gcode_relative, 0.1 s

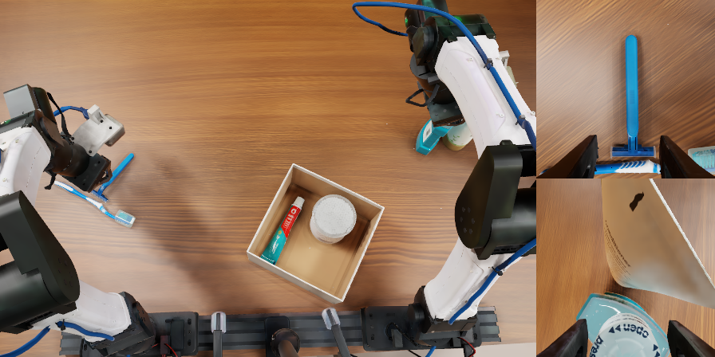R 371 -322 153, 3 -53 -85, -100 -7 1, 48. L 299 340 71, 18 -12 -98, -56 -83 0, 41. Camera 3 22 890, 31 -1 -95, -3 -100 0

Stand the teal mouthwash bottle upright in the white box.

T1 G91 G1 X-2.7 Y5.8 Z11.2 A-0.1 B-0.5 C4.3 S4.6
T2 G91 G1 X0.1 Y-2.1 Z-12.6 A-0.1 B0.6 C0.1 S40.9
